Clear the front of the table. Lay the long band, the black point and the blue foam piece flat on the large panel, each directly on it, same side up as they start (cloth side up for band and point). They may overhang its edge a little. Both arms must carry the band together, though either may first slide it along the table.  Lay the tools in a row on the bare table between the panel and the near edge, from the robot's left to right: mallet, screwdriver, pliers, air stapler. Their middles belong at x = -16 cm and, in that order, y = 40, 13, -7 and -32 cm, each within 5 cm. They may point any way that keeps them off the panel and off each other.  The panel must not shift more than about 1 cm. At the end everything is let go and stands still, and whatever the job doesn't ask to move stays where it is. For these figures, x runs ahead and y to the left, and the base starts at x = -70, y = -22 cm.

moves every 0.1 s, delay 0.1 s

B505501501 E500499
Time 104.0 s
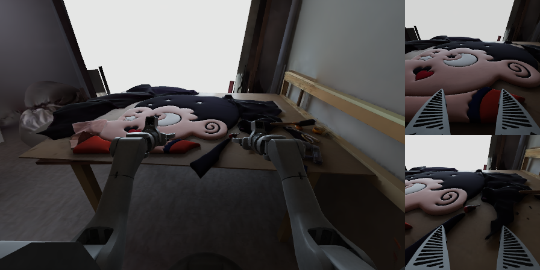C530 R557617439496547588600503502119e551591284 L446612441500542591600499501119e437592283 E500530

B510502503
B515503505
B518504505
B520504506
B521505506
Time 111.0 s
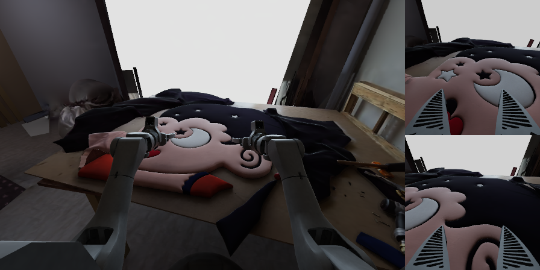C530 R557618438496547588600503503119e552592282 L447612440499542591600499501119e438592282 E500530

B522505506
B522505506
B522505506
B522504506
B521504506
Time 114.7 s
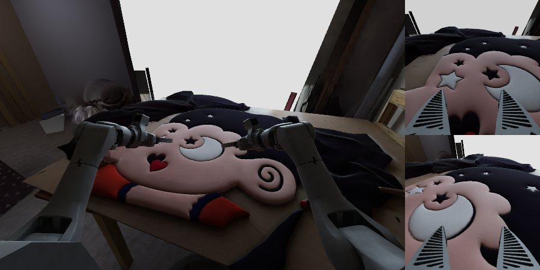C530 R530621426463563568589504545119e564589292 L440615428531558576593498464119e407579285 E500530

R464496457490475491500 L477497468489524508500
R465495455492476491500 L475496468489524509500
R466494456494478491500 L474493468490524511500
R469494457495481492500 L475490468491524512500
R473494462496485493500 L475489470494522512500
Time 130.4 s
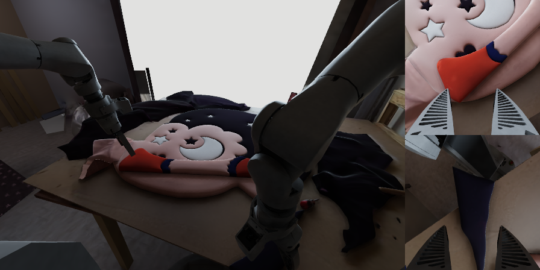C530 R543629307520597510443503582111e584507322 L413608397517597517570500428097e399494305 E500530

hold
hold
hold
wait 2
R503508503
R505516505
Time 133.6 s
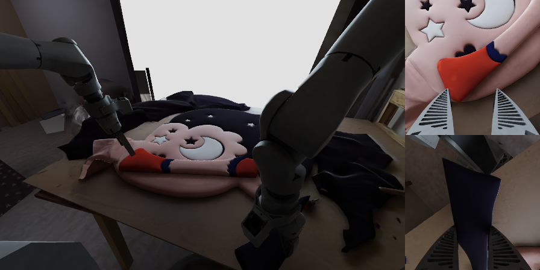C530 R548625314521597510442504581068e583486315 L413608397517597517570500428097e399494305 E500530

R522490548500498501490
R523494553501497501490
R526496557501496501490
R527497559500495501490e521504487
R529497561500495501490e521512492
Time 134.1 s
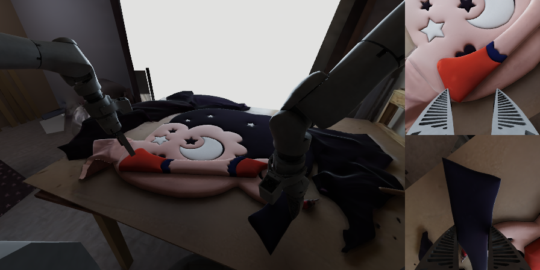C530 R562622339521597511437504577068e595479303 L413608397517597517570500428097e399494305 E500530

R530499558500495501490
R531501557500494501490
R531501557500493501490
R531501556499493501490e515532506
R532501555499493500490e514538509
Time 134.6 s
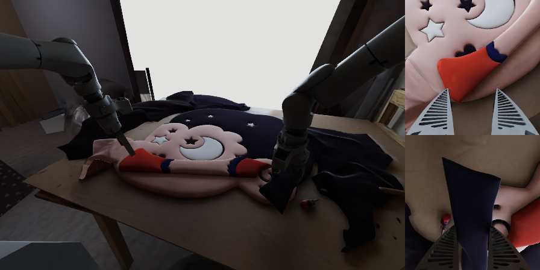C530 R578621370518597515428503569068e602486303 L413608397517597517570500428097e399494305 E500530

R531504550499493501490
R530505547499493501490
R526511545499492500490
R523518542500492500490e490541521
R517524531499494500490e490541519
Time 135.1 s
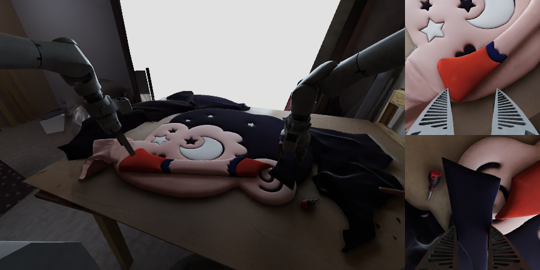C530 R593623398516597518418503557068e602503310 L413608397517597517570500428097e399494305 E500530

R515528521499496501490
R507523512499497500490
R501517504
R497511501
R497507501
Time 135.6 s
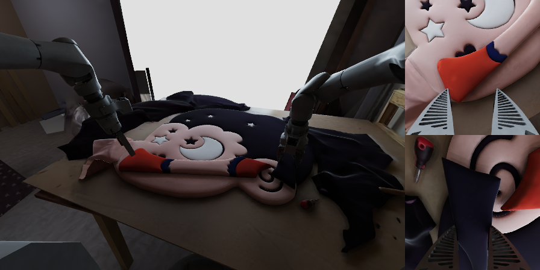C530 R598632404516597517416504555068e598515316 L413608397517597517570500428097e399494305 E500530

R497502502500499501522
R497500502500499501522
R497500501500499501521
R497500501500500500505
R497500501
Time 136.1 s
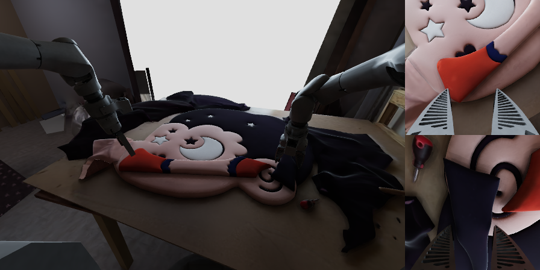C530 R598633404515597517416504554088e598516316 L413608397517597517570500428097e399494305 E500530

R498500501
hold
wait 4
R500495500
R500490500
R499478497500501501470
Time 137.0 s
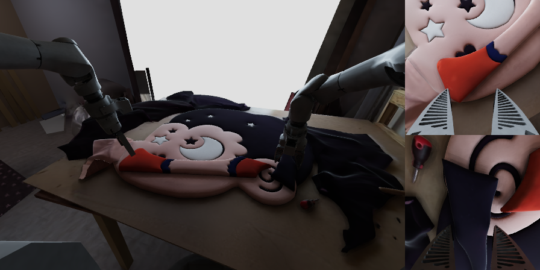C530 R598631404516597517416504555088e599515315 L413608397517597517570500428097e399494305 E500530

R499469492500502501470
R501474478498508503486
R503484466496513504500
R504493450494518507500
R502496441493521509500
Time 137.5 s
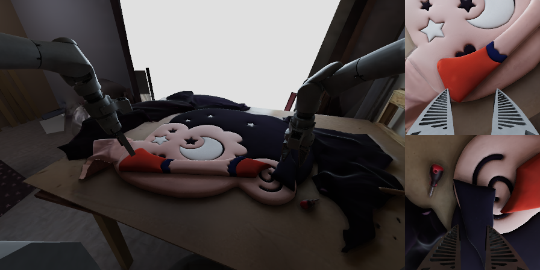C530 R597623390512599508427503568057e606508307 L413608397517597517570500428097e399494305 E500530

R502497437493521512500
R500497437493521514500e539507452
R498497442494519515500e537517450
R496498448495517516500
R497504463496512512500
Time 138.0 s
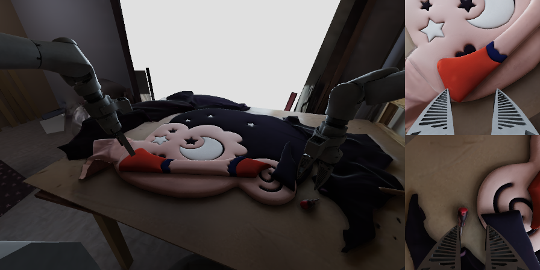C530 R598623359490599494454500589057e621509290 L413608397517597517570500428097e399494305 E500530

R497508479498507508500
R498514490499503504500
R498517496
R498511498e501509499
R498504499e501506498
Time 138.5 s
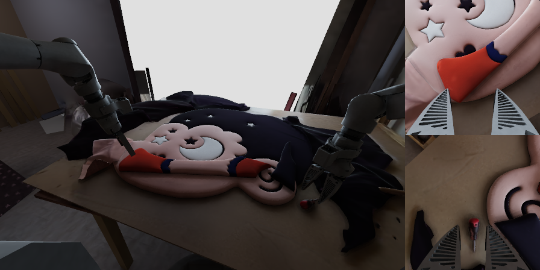C530 R597628355482598494460498592057e625513282 L413608397517597517570500428097e399494305 E500530

R500502497
R501502497
R501501498
R501501498
hold
hold
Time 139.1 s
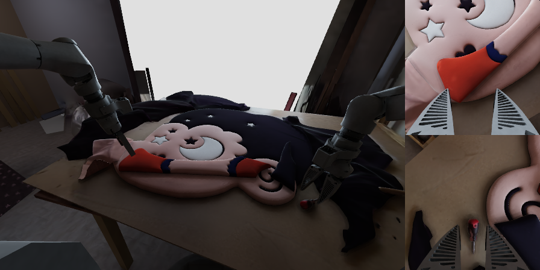C530 R597628354482598493460499592057e625515282 L413608397517597517570500428097e399494305 E500530

hold
hold
R500500500500501500500
R500500501500503500500
R500508502500510500500
R498516502500516500500
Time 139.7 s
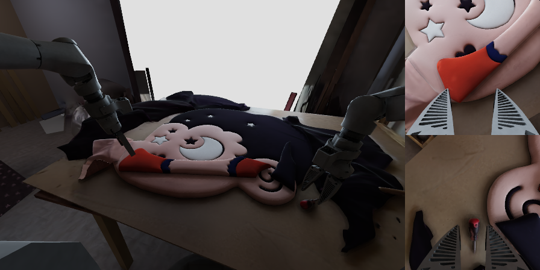C530 R598629354482598494465499594057e625515281 L413608397517597517570500428097e399494305 E500530

R498523502501518501500
R498528501500517501500
R499524499500511500500
R499517499500506500500e500511499
R498511500e500510500
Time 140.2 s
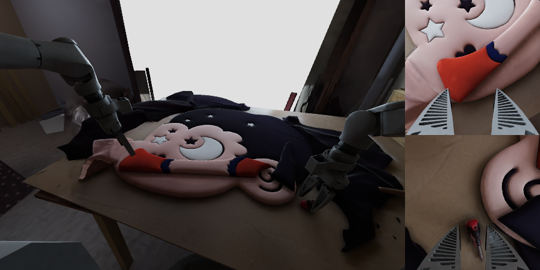C530 R597639355481598499486498599057e626518280 L413608397517597517570500428097e399494305 E500530

R500510498
R501505500500500500460
R501501503500500500460
R500500503500500500462
R498500502500500500467
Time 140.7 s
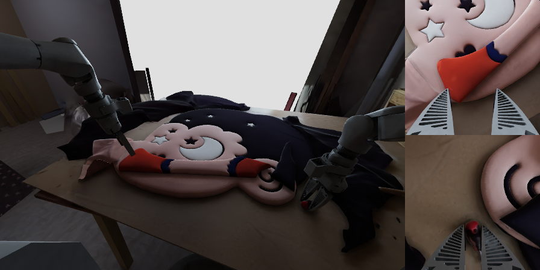C530 R598642354481598499488499599034e626520280 L413608397517597517570500428097e399494305 E500530

R498500501500500501467
R498500501501500501467
hold
hold
hold
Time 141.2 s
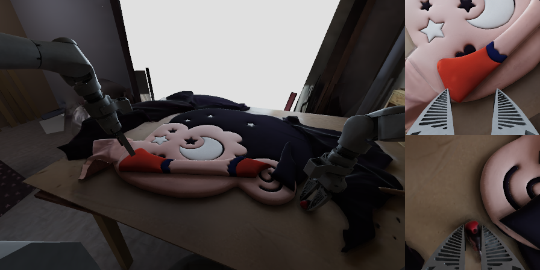C530 R597642354481598499488499599034e626520280 L413608397517597517570500428097e399494305 E500530

hold
R501494500
R500489500
R495473500
R490461500499499499490
R471457503500497500490
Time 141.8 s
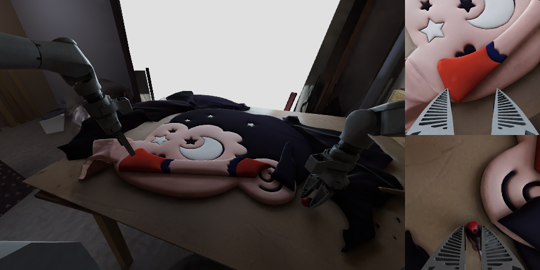C530 R596635354481598499487499599034e626518279 L413608397517597517570500428097e399494305 E500530

R455459503501496500490
R440473501501495500490
R433486499500494500490
R430498496499493500490
R430503493499493499490
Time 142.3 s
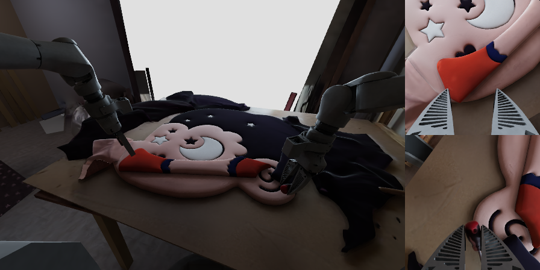C530 R569621355480598499479497598034e623510286 L413608397517597517570500428097e399494305 E500530

R431505491499493499490
R432505490498493499490e471499541
R432505489498493499490e467503542
R432507486498494499490
R432506486499494498490
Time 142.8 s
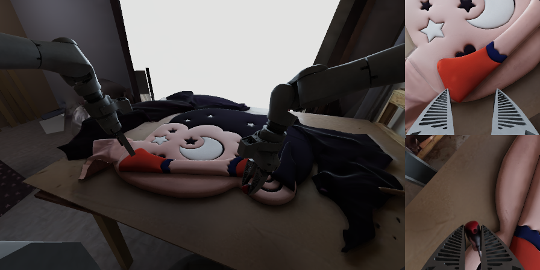C530 R533620354480598496468497595034e608507305 L413608397517597517570500428097e399494305 E500530

R432505487499494498490
R432505488499494499490e450513534
R432505489499494499490e448518530
R433509486498494499490
R433510484498494499490
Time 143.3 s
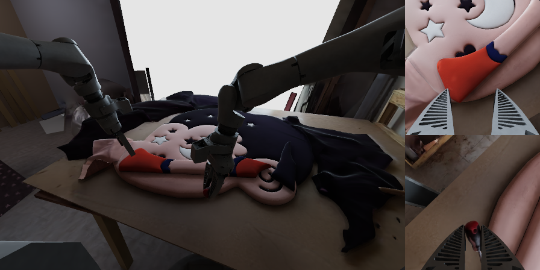C530 R494621349481598494457497590034e581512323 L413608397517597517570500428097e399494305 E500530

R433521484499494499490
R434533484499495499490
R443538485499496499490e445540504
R452537487499496500490e454540499
R472529488498498500490
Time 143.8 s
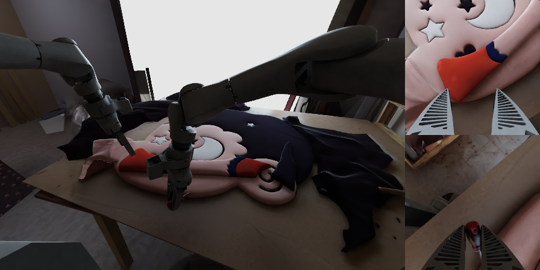C530 R465635344483598493450497587034e556523328 L413608397517597517570500428097e399494305 E500530

R485520491
R495513496
R498509498
R499504499500499500522
R499502499500499500522
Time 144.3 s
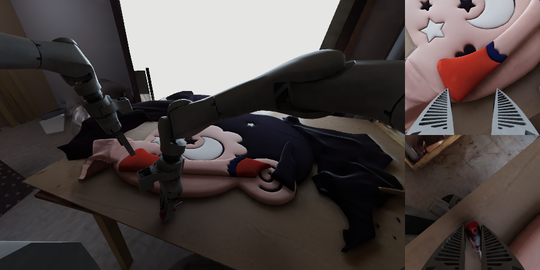C530 R461641342483598492449499586034e550530327 L413608397517597517570500428097e399494305 E500530

R499501500500500500521
R500501500500500500505
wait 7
R500493500
R500487500
R499470500
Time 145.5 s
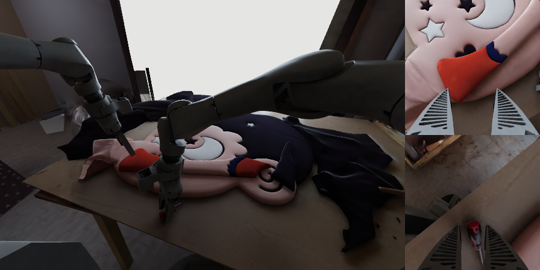C530 R461639342483598492448498586054e550528327 L413608397517597517570500428097e399494305 E500530

R500458499
R501452501
R502452501
R502465502
R502479502e502492500
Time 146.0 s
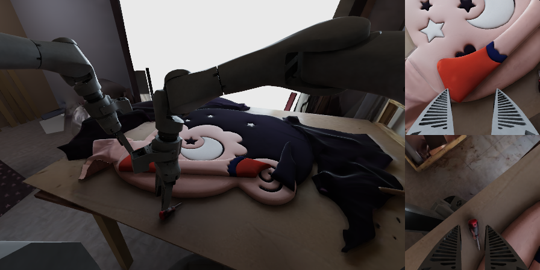C530 R461621342483598492448498586054e551519328 L413608397517597517570500428097e399494305 E500530

R502491499e501499500
R502497499
R502500499
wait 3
B502496496
B504491492
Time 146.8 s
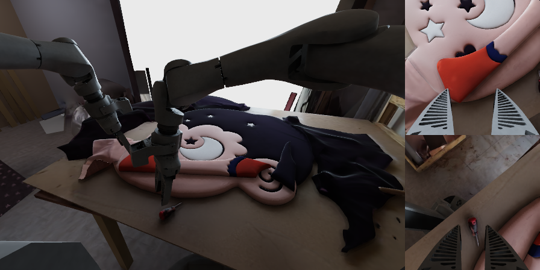C530 R461617342483598492449498586054e552517328 L413608397517597517570500428097e399494306 E500530

B505486488
B506482486
B506480485
B506479485
B506479485
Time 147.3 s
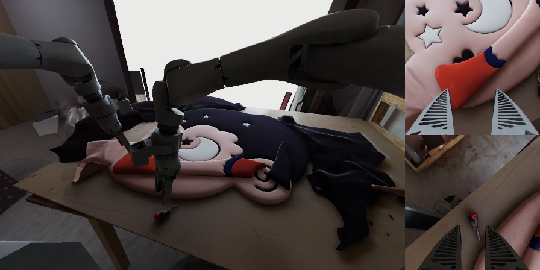C531 R466614341483598492450498586054e556513325 L418604396517597517569500427097e403491305 E500530

B506479485
B506478485
B506478485
B506478485
B506478485
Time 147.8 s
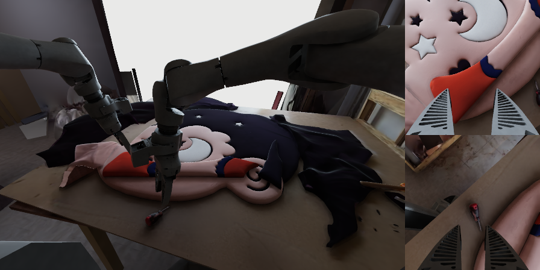C530 R468614342483598492449498586054e558513327 L420604396517597517569500428097e405491305 E500530

B505479485
B505479485
B506479485
B506479485
B506479485
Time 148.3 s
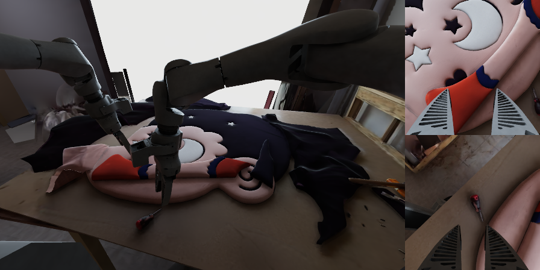C530 R463614342483598492450498587054e553513326 L415604397517597517569500427097e400491306 E500530

B506478485
B506478485
B506478485
B506479485
B506479485
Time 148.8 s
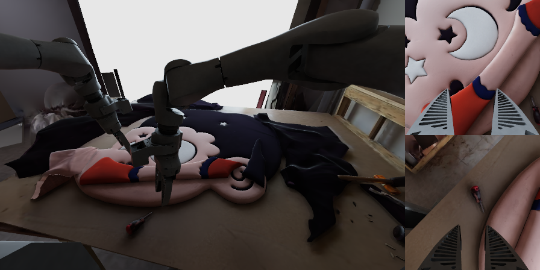C531 R462618344483598492450498587054e552517329 L415609399517597517569500427097e399495308 E500530

B506479484
B506479485
B506479485
B506479485
B506479485
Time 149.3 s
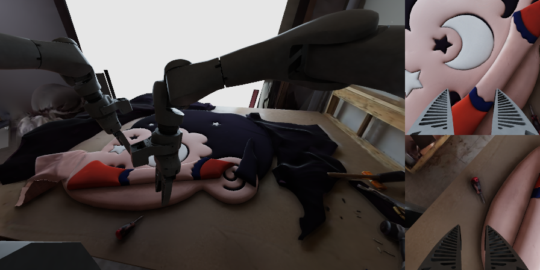C530 R469618344483598492449498586054e560518329 L422609399517597517569500428097e407495307 E500530

B506479484
B506478485
B506478485
B506478485
B507479484
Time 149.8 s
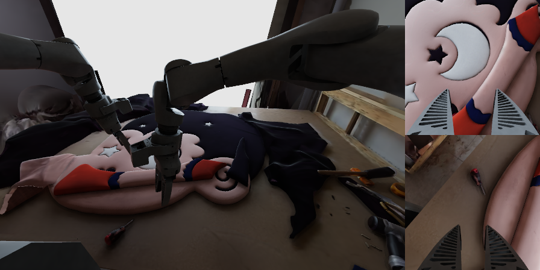C530 R468615343483598492451498587054e558514326 L422606398517597516568500426097e405492307 E500530

B507479484
B507479485
B506479485
B506479485
B506479485
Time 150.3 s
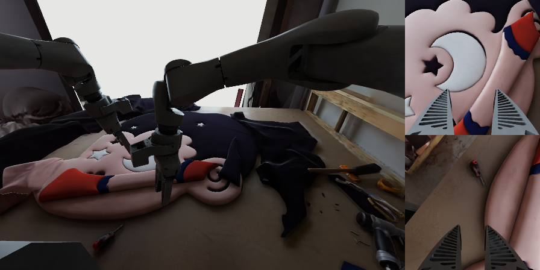C530 R466613343483598492450498587054e557512327 L419603398517597517569500427097e403490307 E500530

B506479485
B506479485
B506479485
B506479485
B506479485
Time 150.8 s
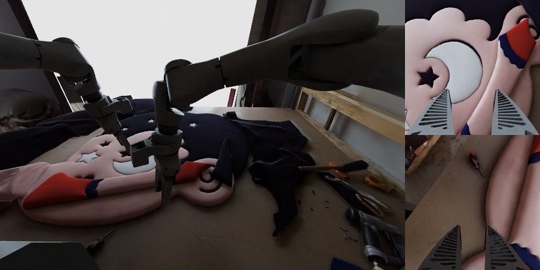C530 R469620342483598492449498586054e560520327 L421611397517597517569500428097e407497305 E500530

B507479485
B507479485
B507479485
B507479485
B506479485
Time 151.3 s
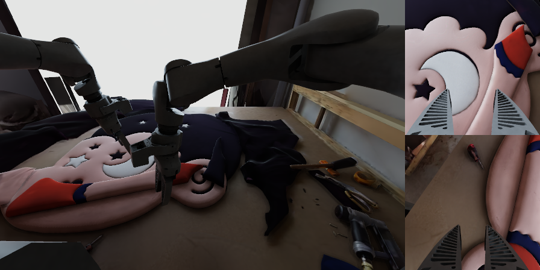C531 R466616337483598492450498586054e556516322 L418607392517597517569500428097e403493301 E500530

B506479485
B506479485
B506479485
B506479485
B507479485
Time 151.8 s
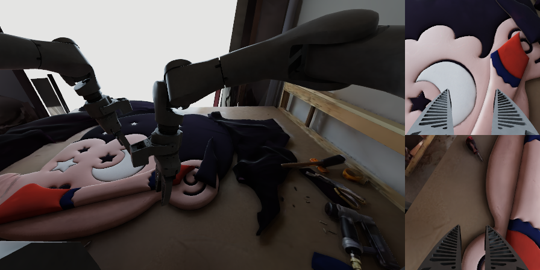C530 R467615342483598492450498587054e558515326 L420606397517597517569500427097e405492306 E500530

B507479485
B507479485
B507479485
B506479485
B506479484
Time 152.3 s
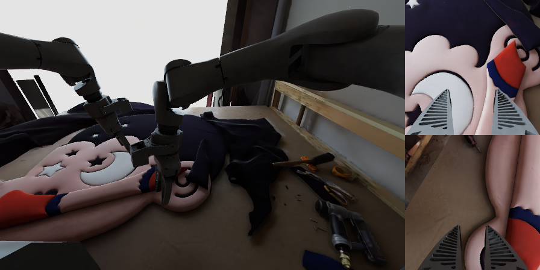C530 R464617343483598492451498587054e554517326 L418608399517597516568500426097e401494307 E500530

B505484489
B504489493
B503493497
hold
hold
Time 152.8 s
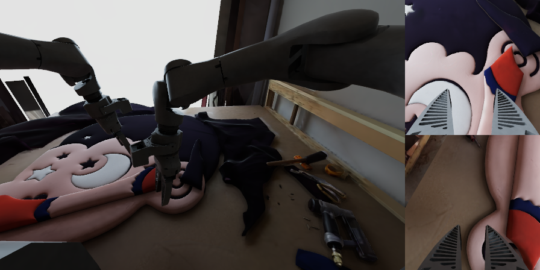C531 R465617344483598492450498586054e555516328 L418608399517597517569500427097e402494308 E500530

hold
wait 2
R503500500500499500510
R507500500500499500510
R524500502500496499506
R540500505501493498500
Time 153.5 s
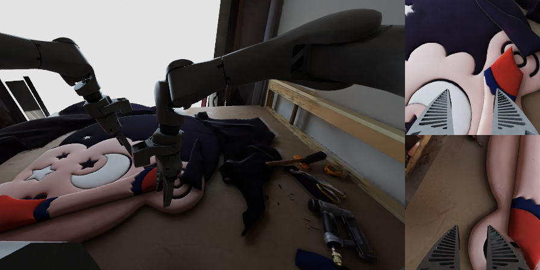C531 R469617343484598491448499585063e561515328 L417608399517597517569500427097e402494308 E500530

R556498507502490498500
R565498506502489498500
R569497505501489499500
R570496505501489499500e560492482
R570496504501490499500e559495477
